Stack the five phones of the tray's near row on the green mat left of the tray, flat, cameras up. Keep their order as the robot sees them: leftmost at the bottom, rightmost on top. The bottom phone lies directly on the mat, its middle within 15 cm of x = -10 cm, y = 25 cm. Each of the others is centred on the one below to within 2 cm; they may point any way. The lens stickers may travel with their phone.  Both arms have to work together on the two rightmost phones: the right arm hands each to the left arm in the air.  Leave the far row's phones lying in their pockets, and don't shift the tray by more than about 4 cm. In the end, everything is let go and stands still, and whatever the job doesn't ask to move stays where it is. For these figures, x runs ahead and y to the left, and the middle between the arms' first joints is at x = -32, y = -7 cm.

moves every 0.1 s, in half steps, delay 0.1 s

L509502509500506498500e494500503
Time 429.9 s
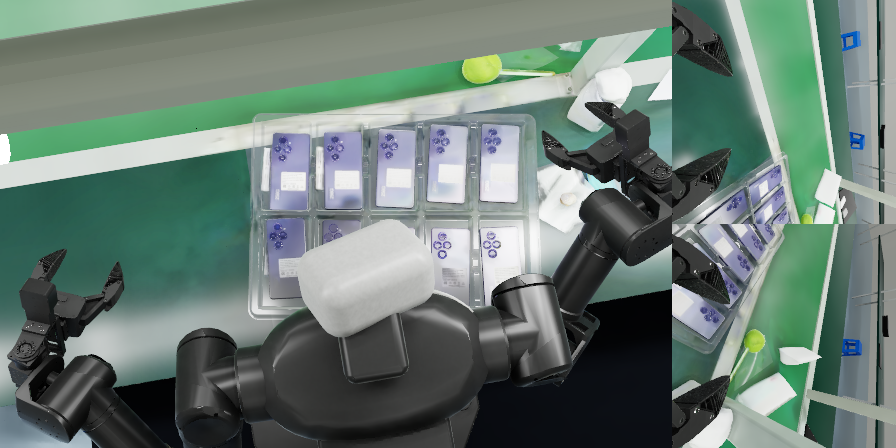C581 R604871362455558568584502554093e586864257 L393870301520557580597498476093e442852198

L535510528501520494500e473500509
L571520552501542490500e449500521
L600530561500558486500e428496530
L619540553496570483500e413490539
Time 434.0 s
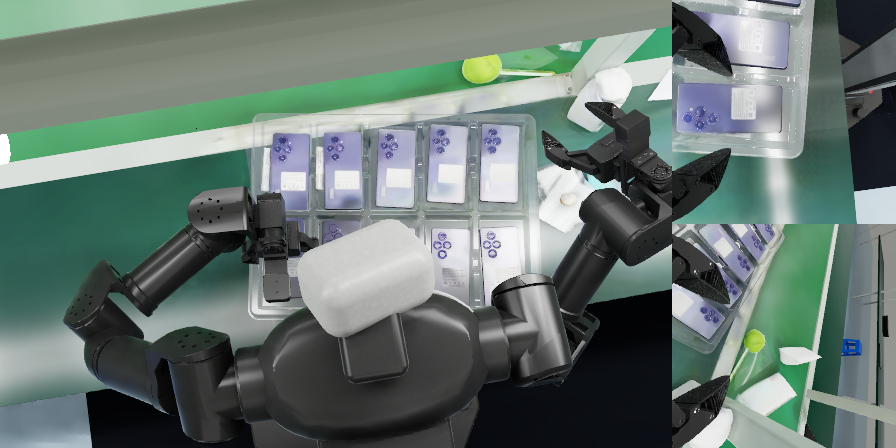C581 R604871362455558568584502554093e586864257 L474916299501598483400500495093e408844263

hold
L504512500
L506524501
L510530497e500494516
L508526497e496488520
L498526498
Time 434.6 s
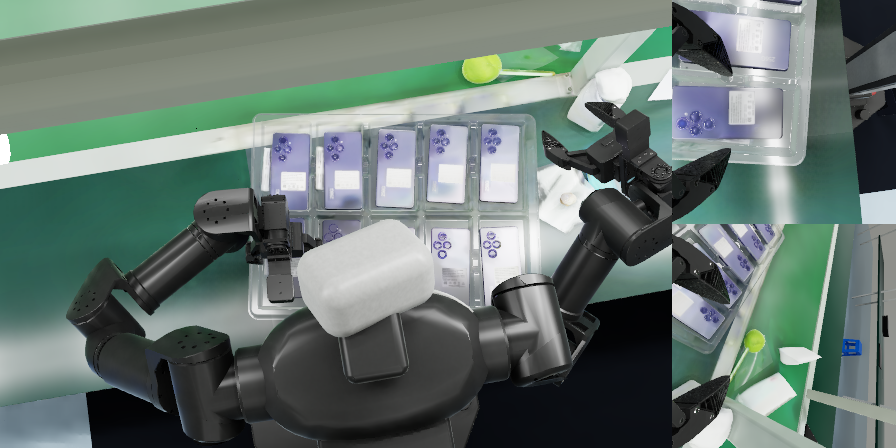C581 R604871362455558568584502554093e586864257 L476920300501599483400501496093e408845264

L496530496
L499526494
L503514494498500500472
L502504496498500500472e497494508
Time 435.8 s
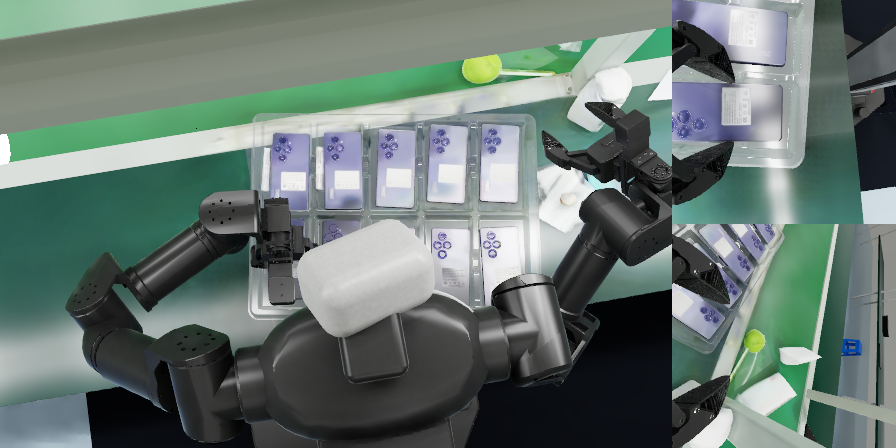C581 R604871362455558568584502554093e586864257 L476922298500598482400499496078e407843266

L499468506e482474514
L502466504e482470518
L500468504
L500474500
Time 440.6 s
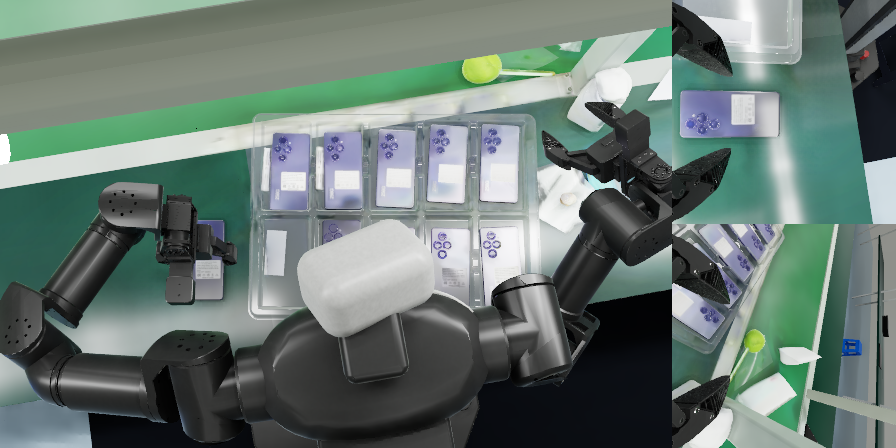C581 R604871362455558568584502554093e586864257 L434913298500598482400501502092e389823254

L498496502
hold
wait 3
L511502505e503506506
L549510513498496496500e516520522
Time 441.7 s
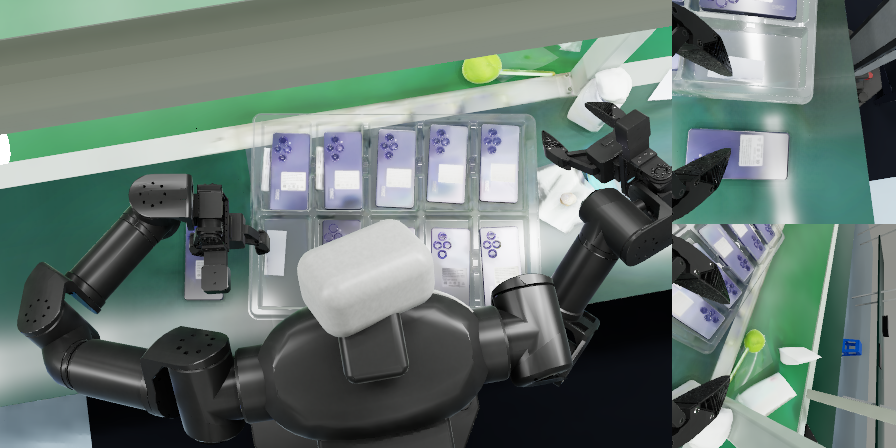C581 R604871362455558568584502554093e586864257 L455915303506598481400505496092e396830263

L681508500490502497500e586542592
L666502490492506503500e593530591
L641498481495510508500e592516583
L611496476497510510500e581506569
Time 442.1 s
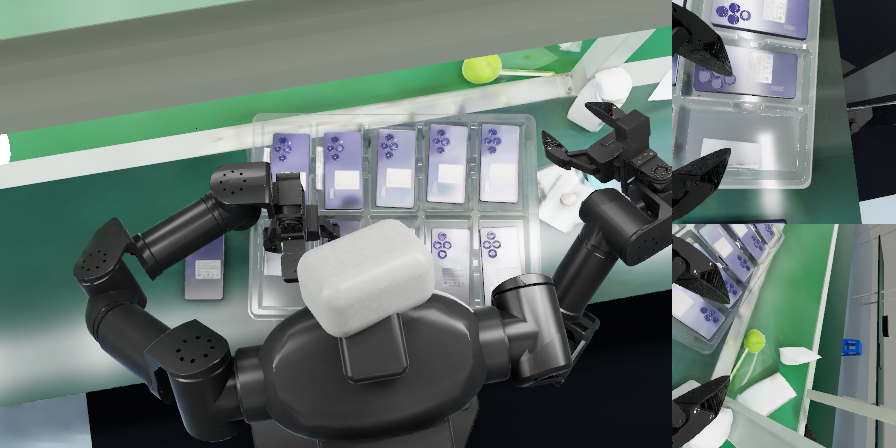C581 R604871362455558568584502554093e586864257 L489916304506597475400506496092e412838280

L577496476499508510500e565500551
L544498485499506508500e541498531
L517500492e519498514
L502502498
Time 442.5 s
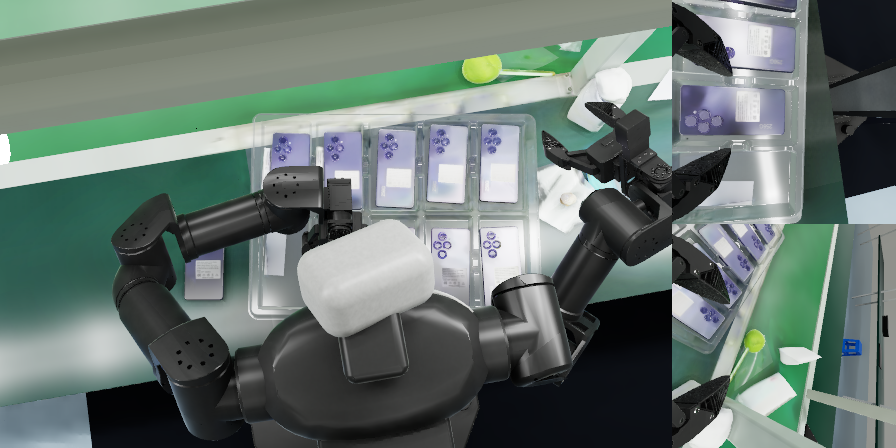C581 R604871362455558568584502554093e586864257 L503915301500597474400500500092e424838290

hold
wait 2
L500514498
L500526498
L501532494
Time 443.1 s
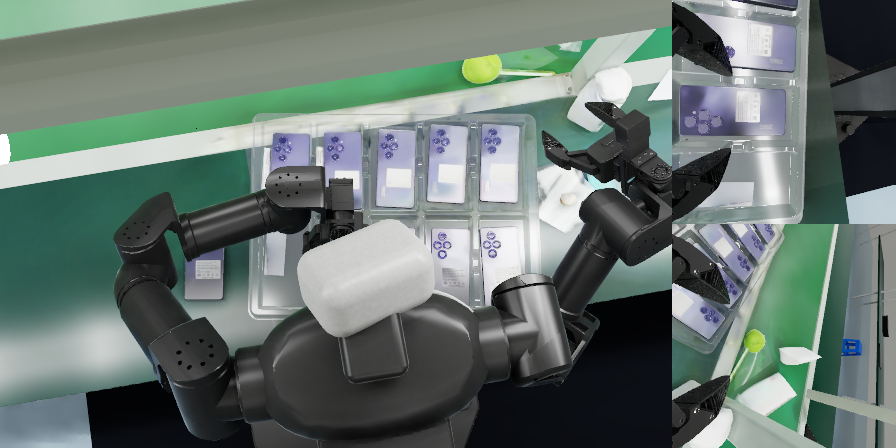C581 R604871362455558568584502554093e586864257 L503917301500597474400500500092e424838290

L501532492e503496506
L501520494e501492508
L498518498
L500524496
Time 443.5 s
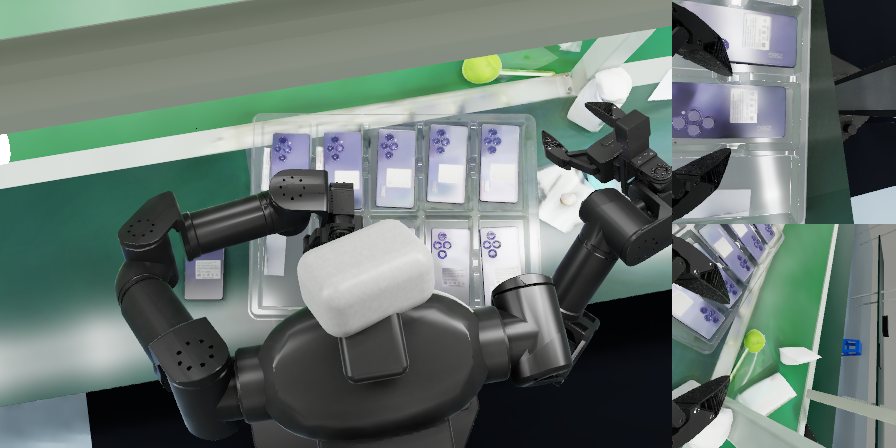C581 R604871362455558568584502554093e586864257 L503921300499597474400500500092e425838291

L501526492
L501514492500500500473
L502504496500500498473
L502500498500500498477
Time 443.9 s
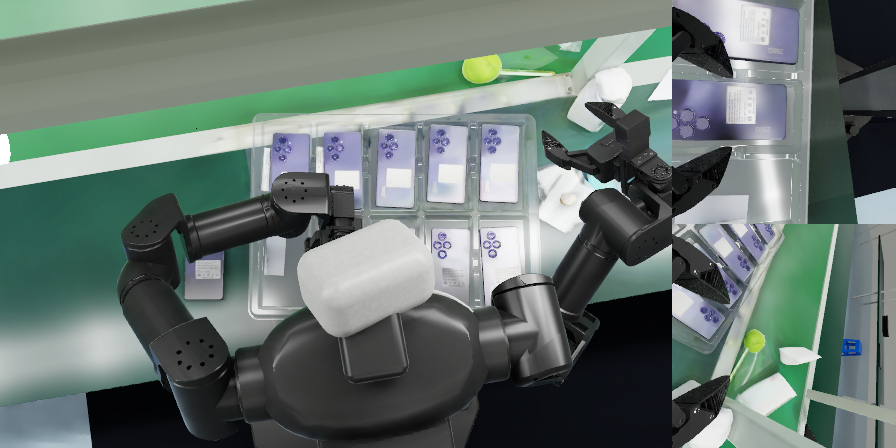C581 R604871362455558568584502554093e586864257 L503925299500597474400500500083e426839290

L500502498500502500488
L500502498500502500488
L500502498500500500487
L500490498
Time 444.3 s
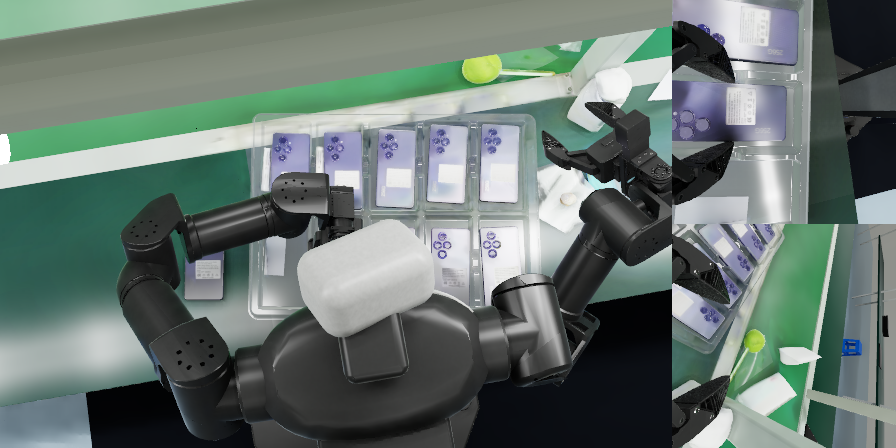C581 R604871362455558568584502554093e586864257 L503925299500597474400500500078e426839290

L500478498
L502468500
L501464506e493480513
L501466506e492476515
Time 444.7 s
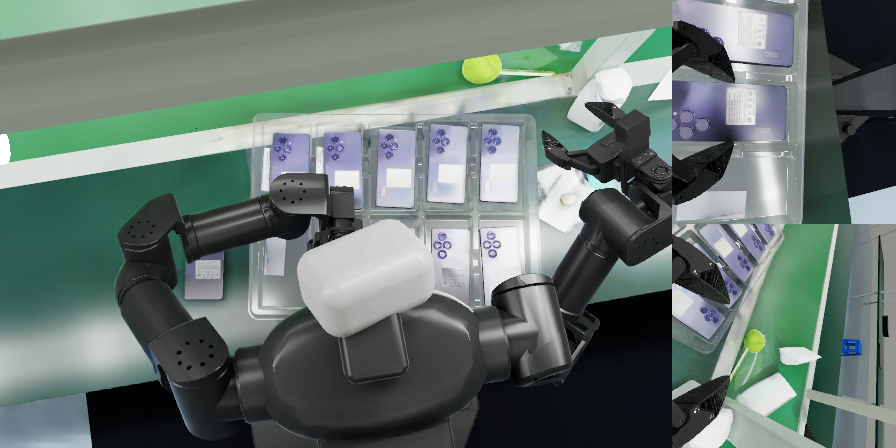C581 R604871362455558568584502554093e586864257 L503921298500597474400500500078e425838290

L500478504
L500480500
L500474500
L502468502
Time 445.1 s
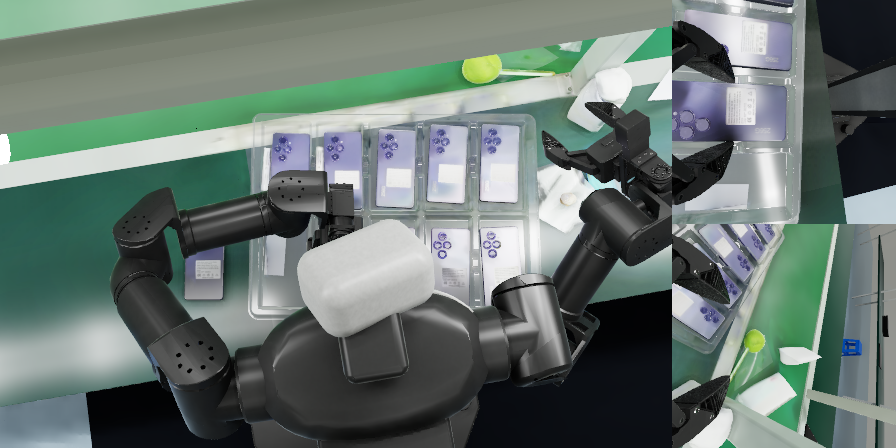C581 R604871362455558568584502554093e586864257 L503917299500597474400500500078e423835292

L501464506e494474515
L501466506e494470519
L499478506
L500492502
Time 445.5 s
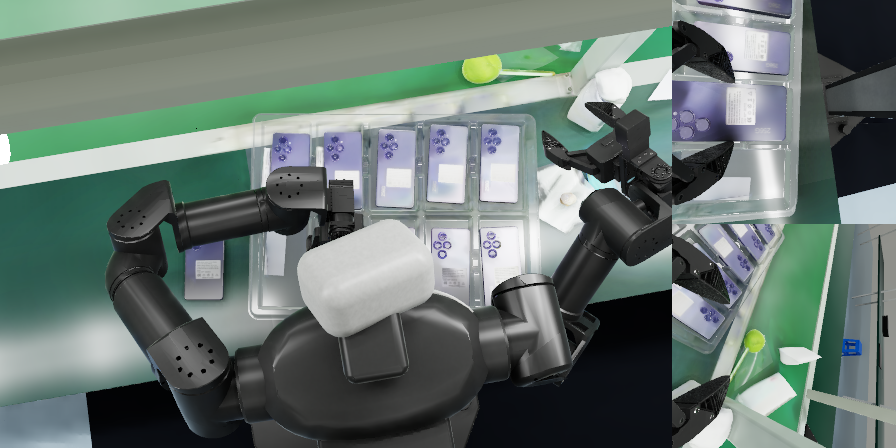C581 R604871362455558568584502554093e586864257 L503911299500597474400500500078e422832294

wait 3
L498498502e498500498
L491496507498500496490e491508489
L482496514497500492490e481518474
L463500522497498490490e472526459
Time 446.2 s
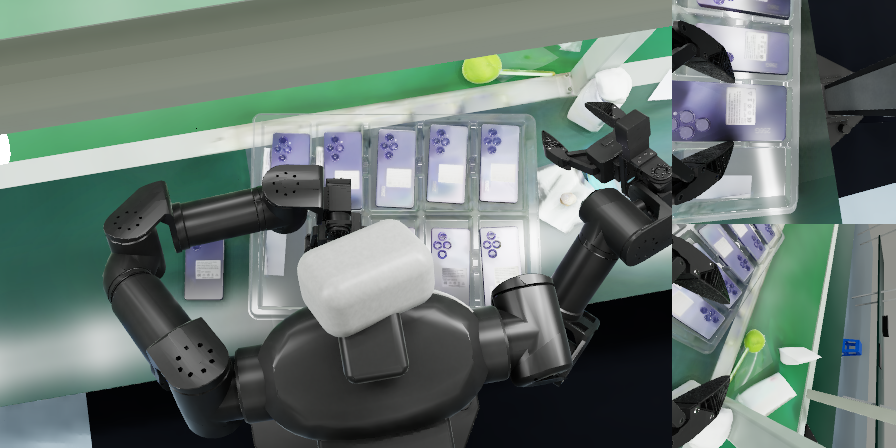C581 R604871362455558568584502554093e586864257 L503910299501597474400501501078e421831294

L443504526497496490490e464528446
L419510527497494492490e459528435
L394516527499494494490e456524427
L369522518e452518422
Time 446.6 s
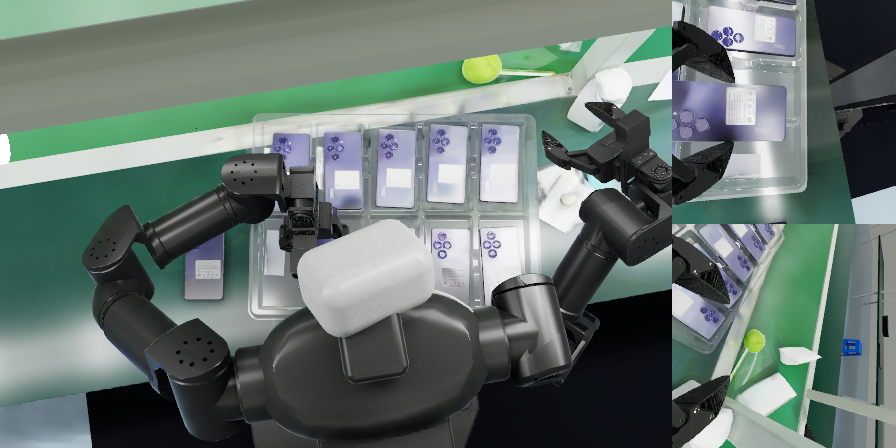C581 R604871362455558568584502554093e586864257 L489911304508596472400509501078e413837282

L350524508502496502490e452510420
L337524496503496506490e452502420
L341520484501496508490e458496425
L348514477501498510490e463492436
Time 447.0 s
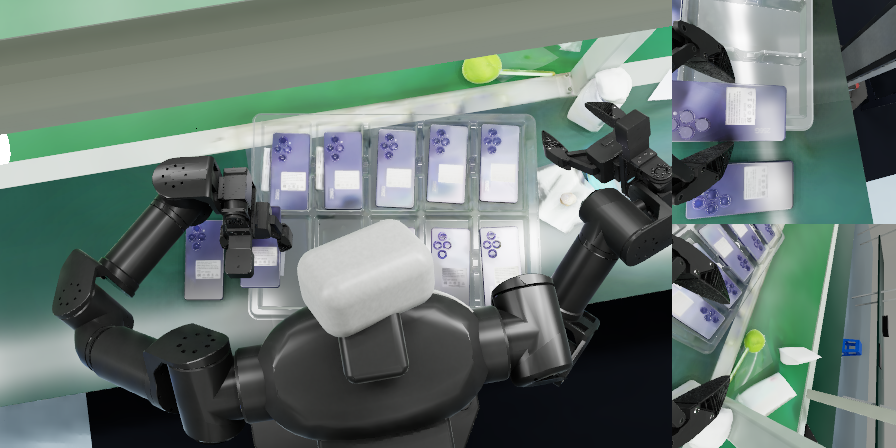C581 R604871362455558568584502554093e586864257 L459915304506596473400507501078e404839267

L368510475501500510490e470488446
L396504478501500508490e478488459
L437502487e487492476
L474500495e495496489
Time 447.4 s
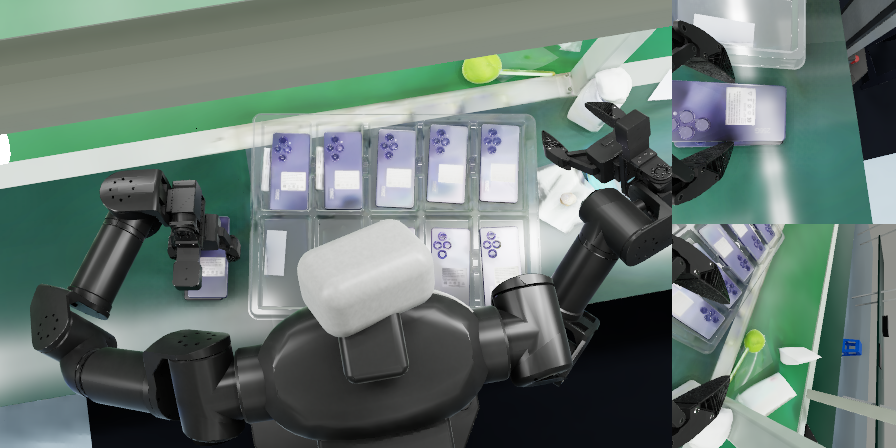C581 R604871362455558568584502554093e586864257 L435917300500597474400501501078e398837257

L494500497
hold
hold
hold
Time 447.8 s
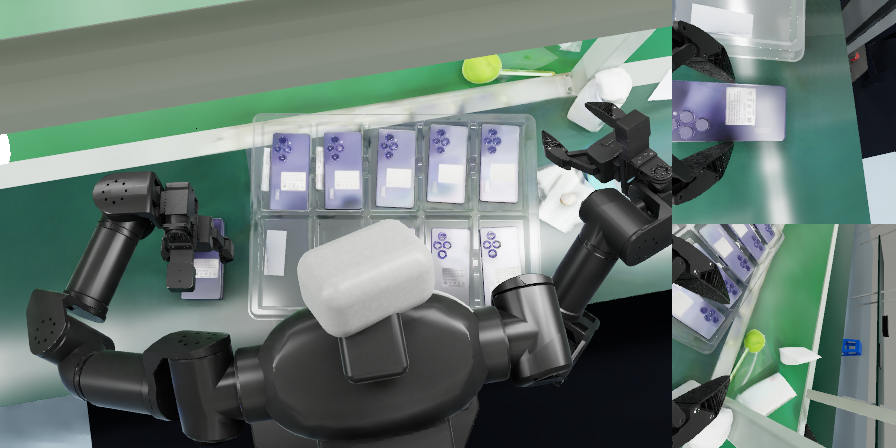C581 R604871362455558568584502554093e586864257 L433917299500597474400500501078e398837256

hold
L500512500
L500524500
L502530500
L504524500e494488513
L504518500e488480515
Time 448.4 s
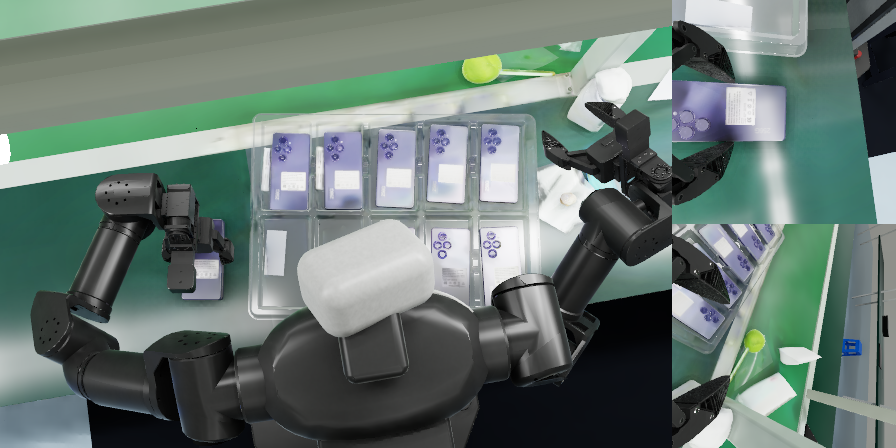C581 R604871362455558568584502554093e586864257 L433921299500597474400500501078e399838256

L492508499500502504515
L496504498500502502515
L498502500500500502513
L500502500500500502506
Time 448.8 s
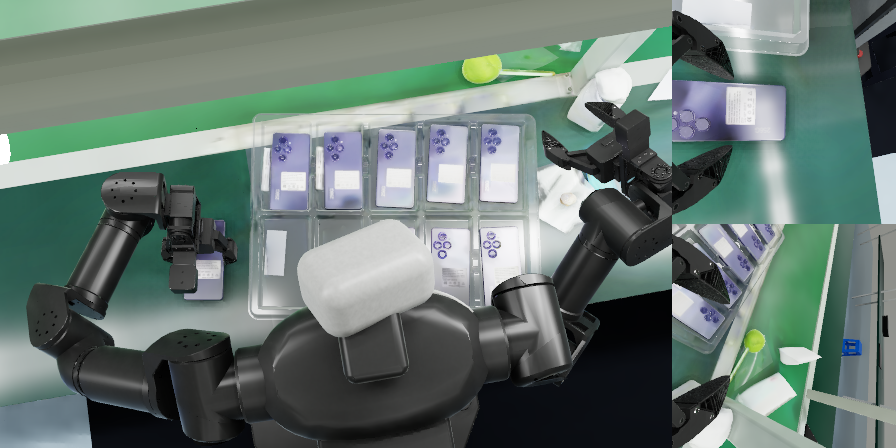C581 R604871362455558568584502554093e586864257 L433923300500597474400500501089e398835258

L500490500
L500478500
L498470502e479470504
L498472500e479466506
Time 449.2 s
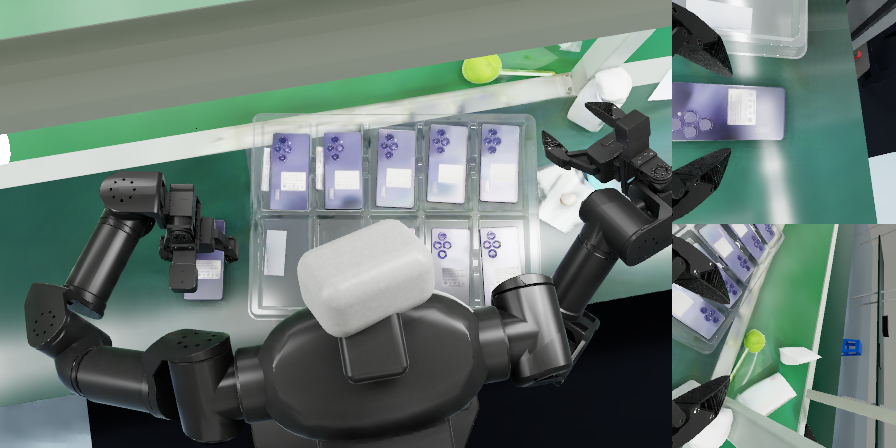C581 R604871362455558568584502554093e586864257 L434920300500597474400500501092e397834258

L496480500
L498482498
L498476498
L498472500
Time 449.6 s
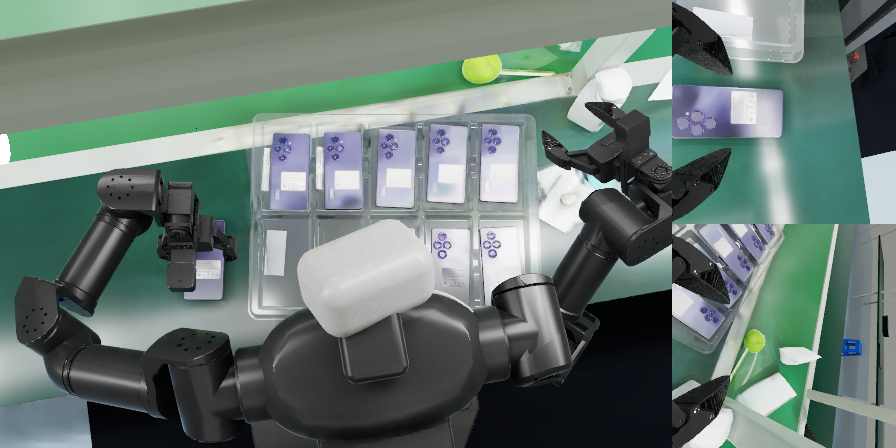C581 R604871362455558568584502554093e586864257 L434915300500597474400500501092e394830259

L498472502
L498482500e487474505
L496494500e489478505
L494500499
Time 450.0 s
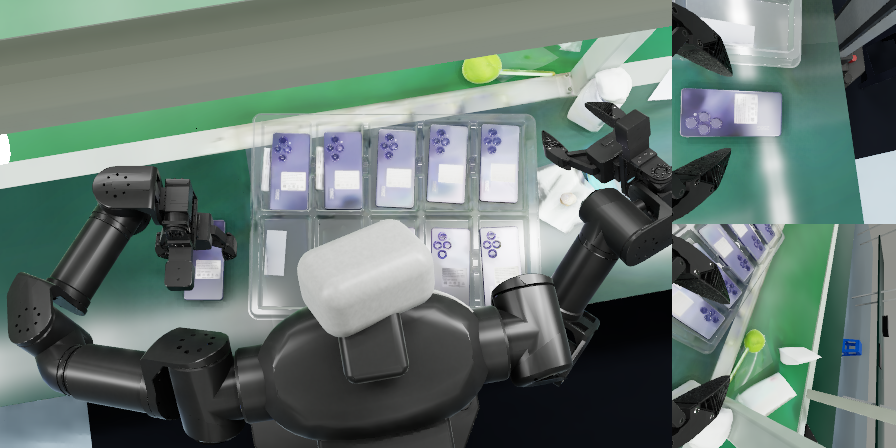C581 R604871362455558568584502554093e586864257 L434911300500597474400500501092e392826259

hold
hold
hold
L510504501e502504502
L537512508500498498500e513514513
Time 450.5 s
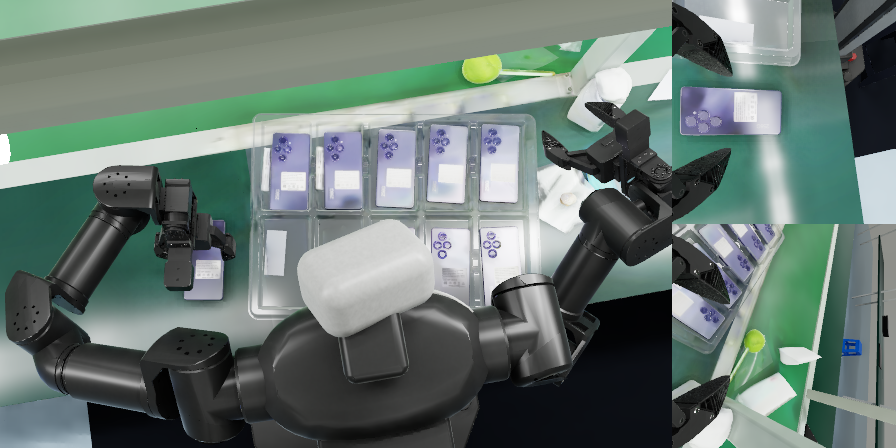C581 R604871362455558568584502554093e586864257 L434911300499597474400500501092e392826260

L579520517500498496500e527528529
L616526523501498494500e541540545
L648528524e556546558
L671524521502500496500e571546570
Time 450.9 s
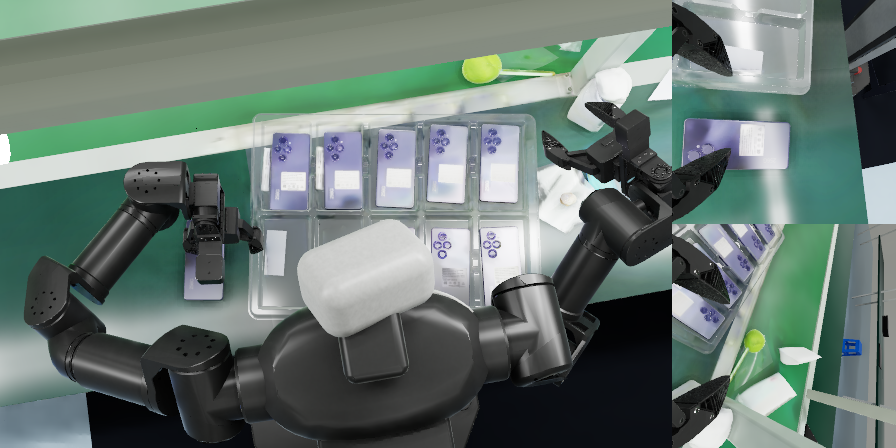C581 R604871362455558568584502554093e586864257 L450915304502597475400501498092e398831266

L688516515e582544575
L694506507504504496500e594538577
L691496497508506499500e602528576
L681488486510508501500e605518572
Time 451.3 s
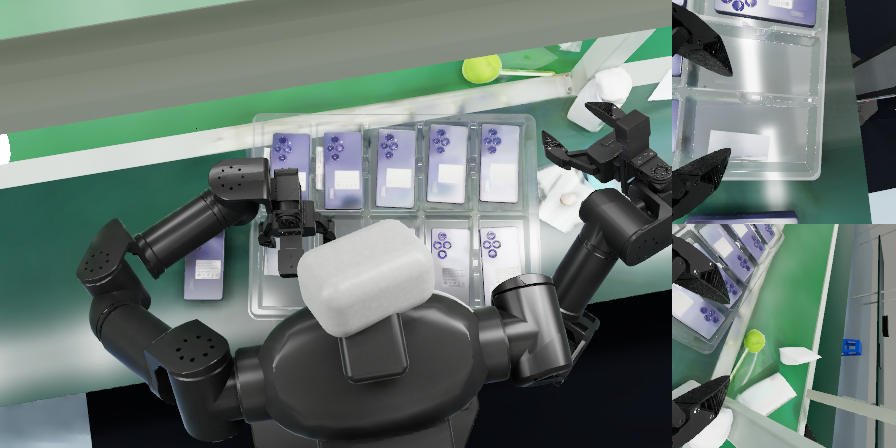C581 R604871362455558568584502554093e586864257 L487918307504597478400503497092e415839280

L666482476512508503500e607508566
L646480472512508503500e603500556
L622480469512508501500e592496544
L596482472512508501500e577492535
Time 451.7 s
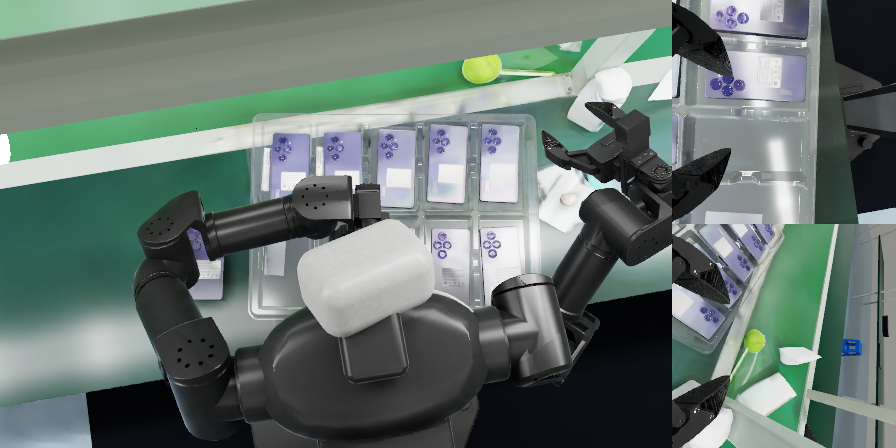C581 R604871362455558568584502554093e586864257 L519915304501599485400501500092e434841293

L567486475510506503500e558492524
L540490484506504503500e537494514
L515496492e513496506
hold
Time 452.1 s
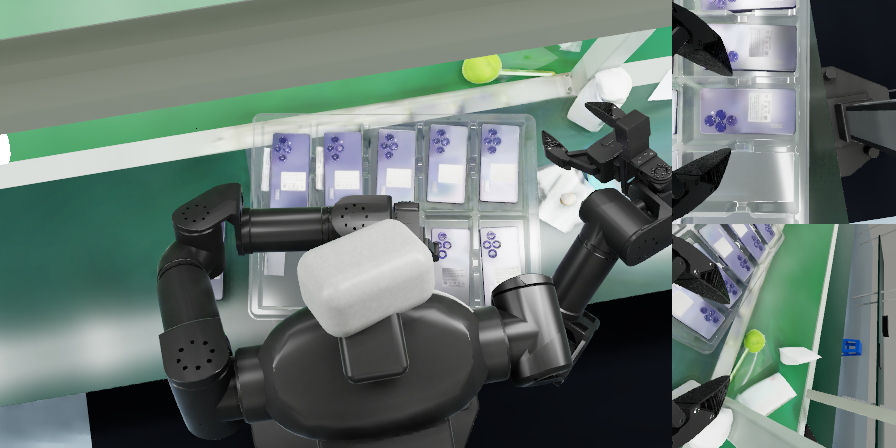C581 R604871362455558568584502554093e586864257 L531913300500600491400500503092e445840297

hold
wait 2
L500512500
L502524500
L500530500
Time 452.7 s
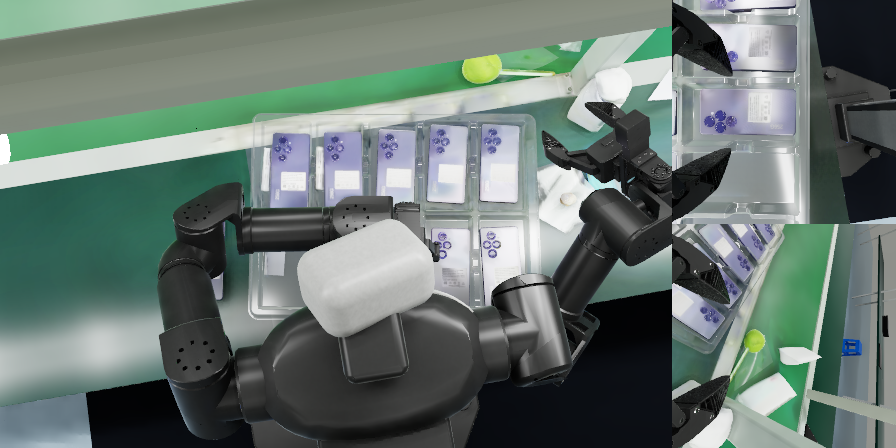C581 R604871362455558568584502554093e586864257 L531914300500600491400500503092e445840297

L500530498
L500532498e504498502
L500532498500498500500e504498502
L498522502
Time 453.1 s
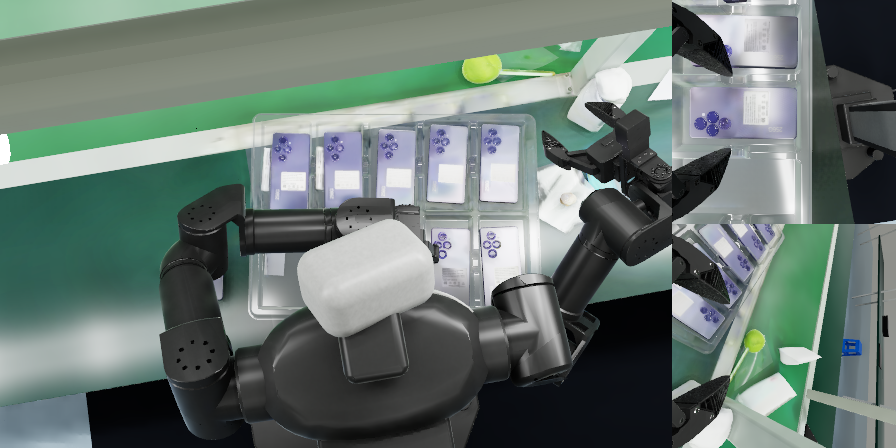C581 R604871362455558568584502554093e586864257 L531920300500600491400500502092e446840297

L498522502
L500526500
L500526496
L500514496500500500473
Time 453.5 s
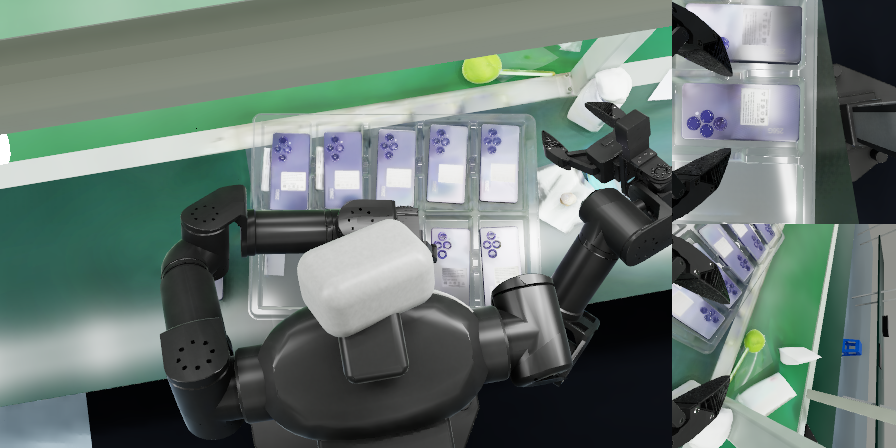C581 R604871362455558568584502554093e586864257 L531924300500600491400500501092e447841297

L500504496500500500473
L500502498500500500477
L500502498500500500488
L500502498500502500487
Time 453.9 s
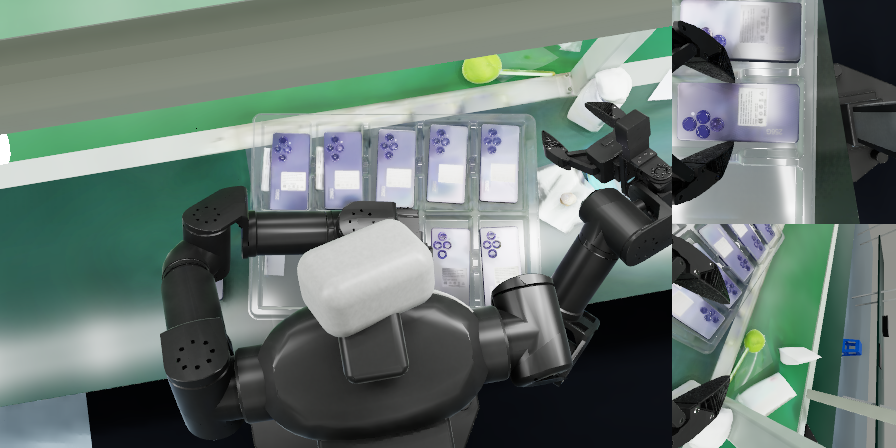C581 R604871362455558568584502554093e586864257 L531925300500600491400500502078e447841296

L500502498500500500487
L500488498
L500476498
L500468500
L502466504
L502470504
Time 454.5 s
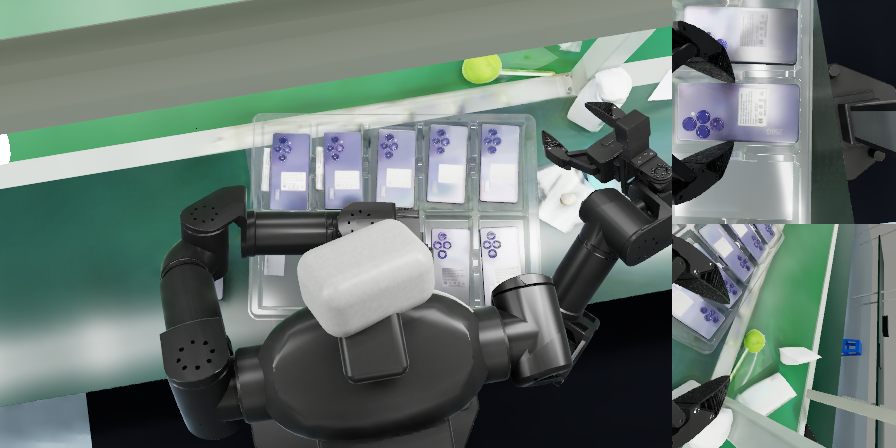C581 R604871362455558568584502554093e586864257 L531922299499600491400499502078e447841297

L501470506
L502468504
L501466506
L501466506
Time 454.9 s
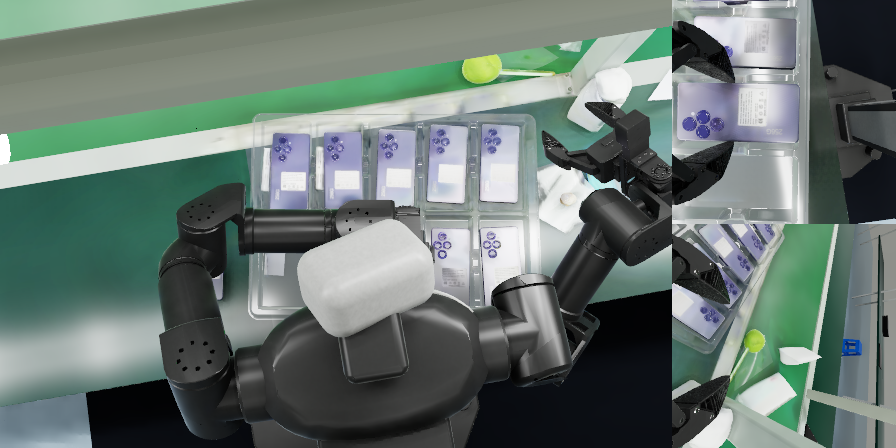C581 R604871362455558568584502554093e586864257 L531916299499600491400499502078e446839298

L501470506e496478518
L502480504e498480516
L499492506
hold
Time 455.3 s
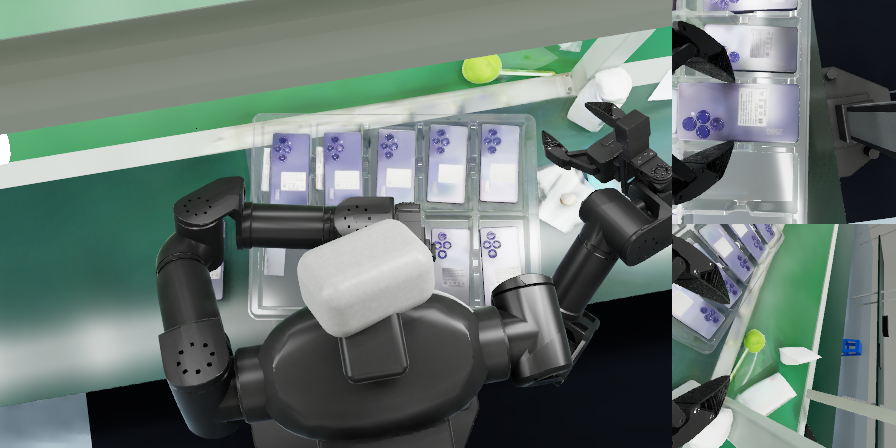C581 R604871362455558568584502554093e586864257 L531912300499600491400500501078e445836300

L502496502
L502496502
L502498502
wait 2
L498500504e494500499
L483502512498500496490e475504491
L457506527497496492490e446508480
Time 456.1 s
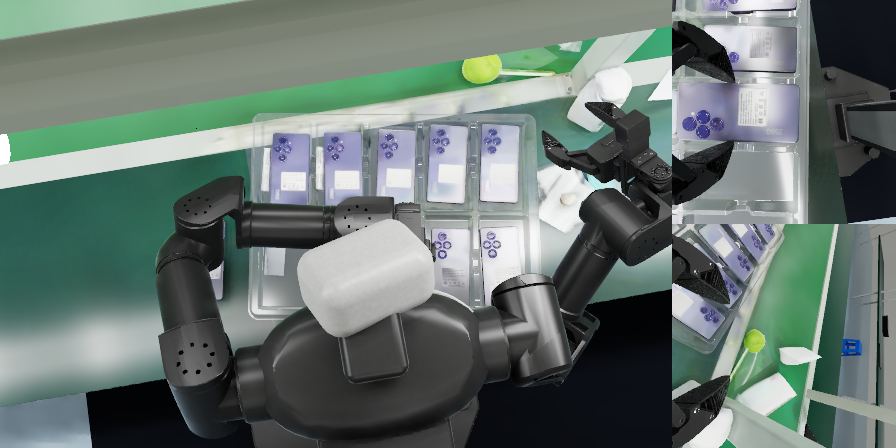C581 R604871362455558568584502554093e586864257 L531912300500600491400500502078e445836300

L429512538497492490490e419508467
L404514546499492490490e400506455
L376516545501492490490e388502441
L351516542501492492490e379492426
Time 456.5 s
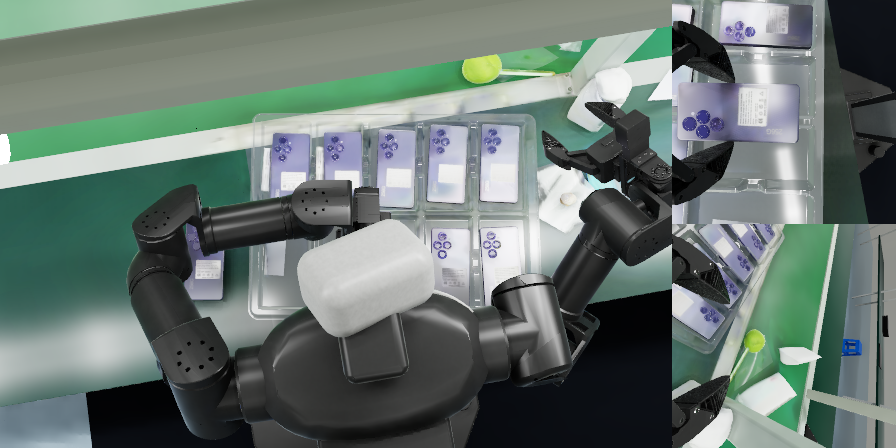C581 R604871362455558568584502554093e586864257 L519914306507599490400507500078e431838294

L327512533502492496490e378480416
L310506523506492501490e384468407
L300498506506496505490e392456402
L298492488505500509490e404444403
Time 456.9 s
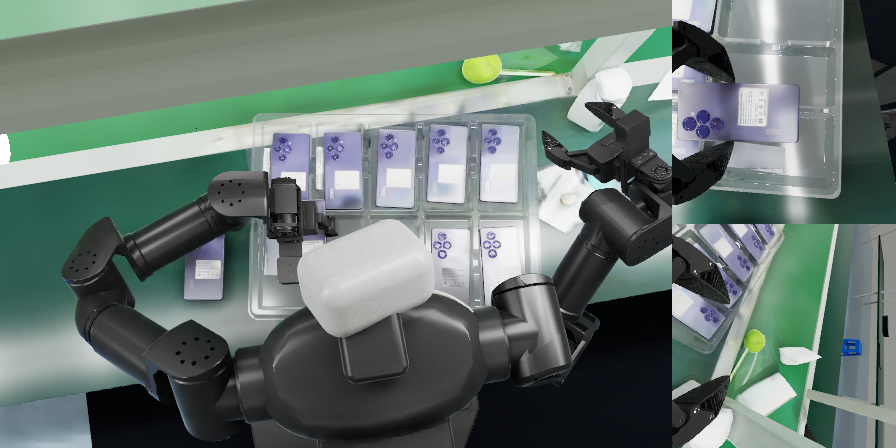C581 R604871362455558568584502554093e586864257 L481916313511599493401511497078e405833276

L307482477503502512490e419438411
L326476469500502514490e436438421
L356474470500502514490e453442434
L390478472501504512490e467452450
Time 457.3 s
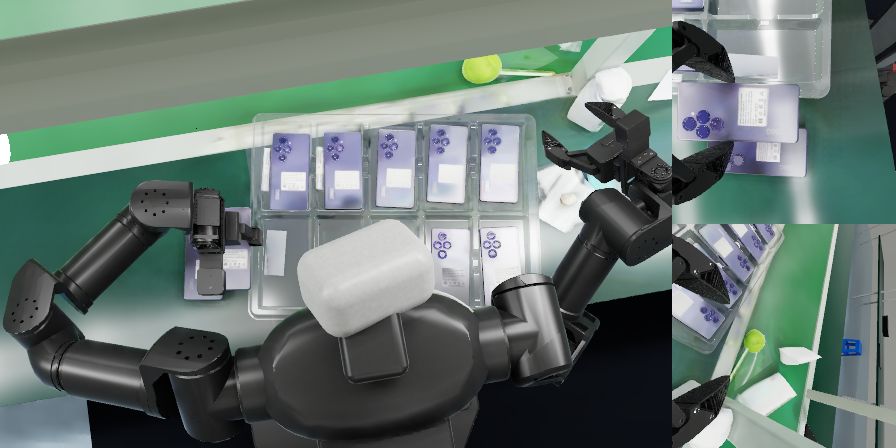C581 R604871362455558568584502554093e586864257 L445912308503600494400503500078e390822260

L436486481501502506490e481470468
L473494491e492486485
L492498495
hold
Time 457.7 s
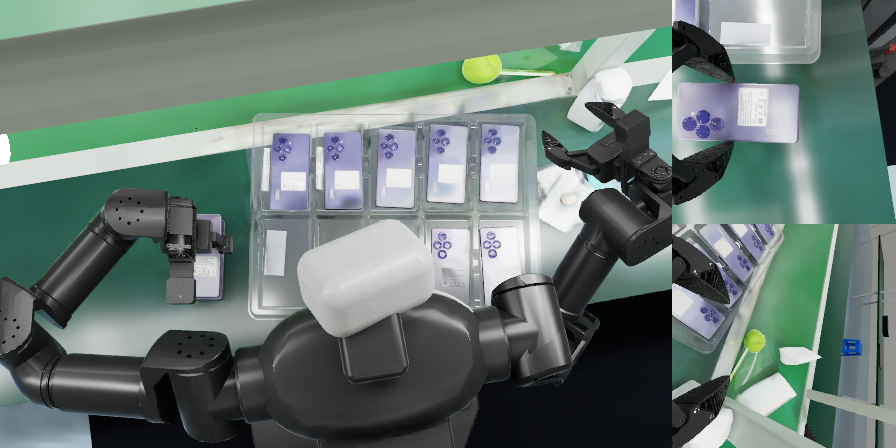C581 R604871362455558568584502554093e586864257 L434910305499600495400499501078e386816254

L496500498
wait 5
R490500503500492498500e508498501
R459500510501474492500e528492503
R420508511500448484500e554484504
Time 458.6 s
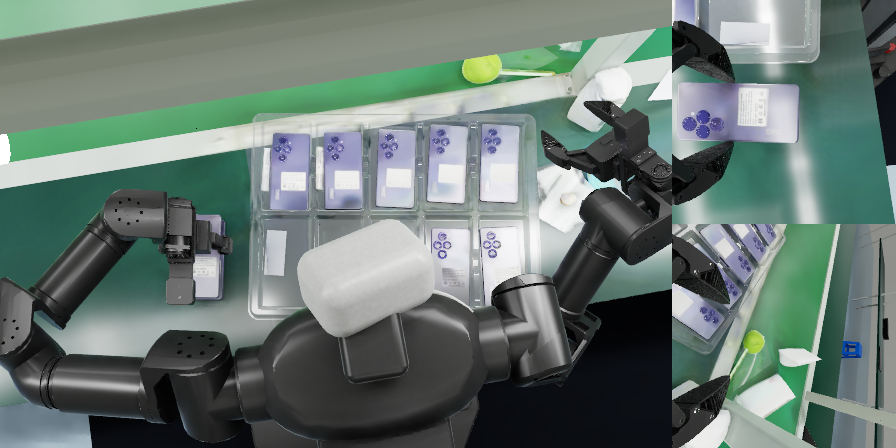C581 R602870363453558566582501557093e588863257 L434910304499600495400499501078e386816254

R388524498496428477500e578474507
R373548470492414477500e592462508
R373570432486404478500e600452509
R397588396478406479500e597442513
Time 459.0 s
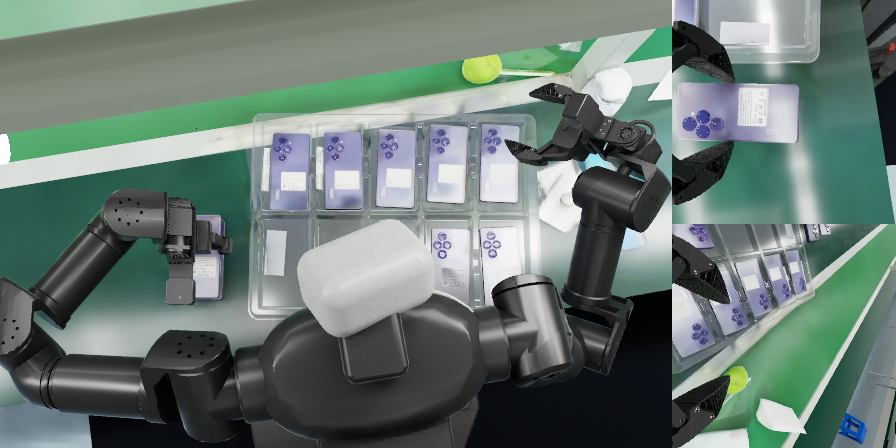C581 R579876360434567534540492591093e603857259 L434910304499600495400499501078e386816253

R428594369474412483500e591436514
R461590357469424489500e579436513
R491576362469438491500e565440513
R508556388475456493500e547452509
